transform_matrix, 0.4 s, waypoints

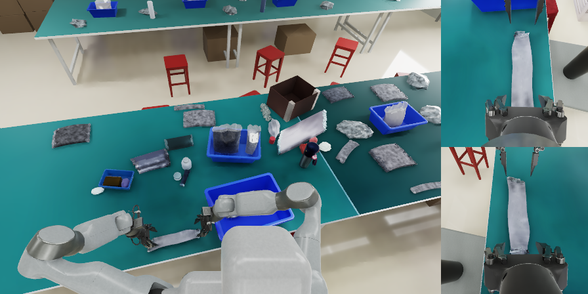R 382 151 88, -7 48 -88, 97 23 5, 69. L 336 355 89, 10 -38 -92, -97 -24 0, 73. Camera -62 53 1345, 63 -2 -78, 0 -100 2
right matrix: -0.224 0.973 -0.065 0.382 0.849 0.227 0.478 0.151 0.479 0.051 -0.876 0.088; gripper: 0.069
left matrix: 0.220 -0.971 0.097 0.336 -0.892 -0.240 -0.383 0.355 0.395 -0.002 -0.919 0.089; gripper: 0.073

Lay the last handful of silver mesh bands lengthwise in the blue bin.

right matrix: -0.229 0.971 -0.061 0.381 0.847 0.230 0.480 0.160 0.480 0.059 -0.875 0.082
left matrix: 0.220 -0.970 0.099 0.334 -0.892 -0.242 -0.382 0.364 0.395 -0.004 -0.919 0.082
